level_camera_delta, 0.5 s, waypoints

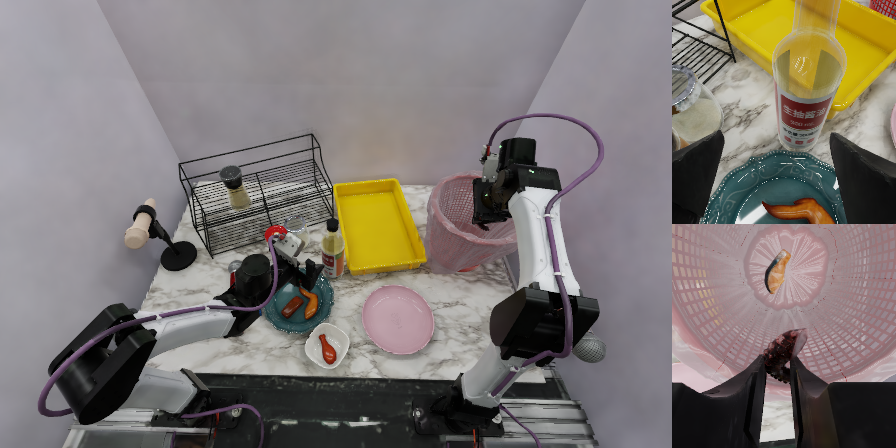R 366 591 501, 11 83 55, 99 -6 -10, 20. L -77 691 446, 59 16 79, 80 0 -59, 87. Camera 846, 0 78 63, 100 0 0

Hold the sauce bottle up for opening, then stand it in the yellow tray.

R515477525517513503480 L514517488502506498501
